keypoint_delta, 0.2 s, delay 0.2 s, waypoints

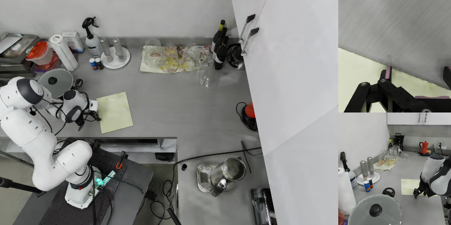R -494 1322 643, 12 99 10, -65 0 76, 76. Camera 1328, 0 89 45, 100 0 0

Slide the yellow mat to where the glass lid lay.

R500500502498500505504499498
